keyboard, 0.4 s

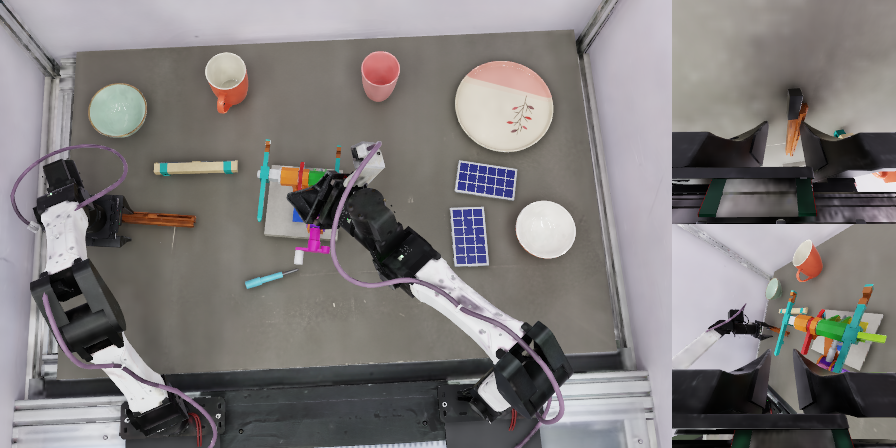R -62 1196 372, -64 36 68, 64 73 22, 33. L -439 1425 378, 1 99 12, 4 -12 99, 49. Camera 1441, 0 97 26, 100 0 0

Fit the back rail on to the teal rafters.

L> a1 f1
